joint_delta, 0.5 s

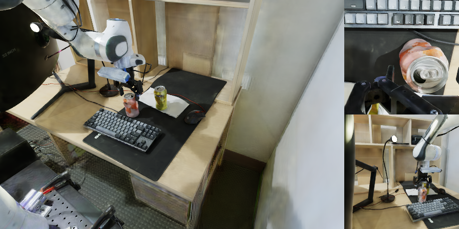R joints 12 25 2 -113 0 138 6, 593 142 110, -3 -1 -100, -10 100 0, 88. Camera 83 -451 629, 64 44 -64, 56 -83 -1

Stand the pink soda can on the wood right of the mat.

R501498499486499526504500
